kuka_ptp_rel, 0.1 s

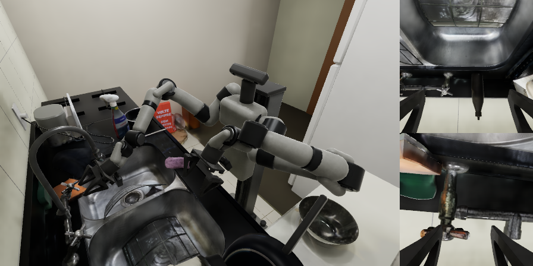R joints 49 164 69 -102 -43 6 -31, 705 -99 282, 92 7 -38, -12 99 -10, 52. L joints 30 100 94 -141 11 -44 -79, 407 174 378, 60 -1 -80, -1 100 -2, 89. Torso joints 560. Base. Camera 617 523 843, -46 -69 -56, -83 56 0

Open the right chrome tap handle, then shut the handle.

R: PTP_REL {A1 0.00, A2 0.00, A3 -0.42, A4 0.68, A5 0.00, A6 -0.07, A7 0.75}
R: GRIP(52.4)
